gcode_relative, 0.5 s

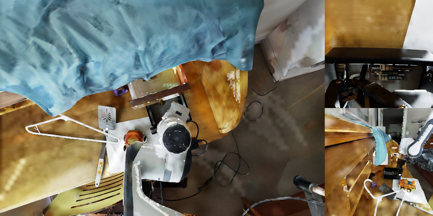R 560 -142 25, 14 5 -99, -33 94 0, 80. Camera 544 -123 773, 10 0 -99, 0 -100 0

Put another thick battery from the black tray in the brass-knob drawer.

G91 G1 X0.0 Y-0.3 Z-3.3 A0.0 B0.0 C0.0 S80.3
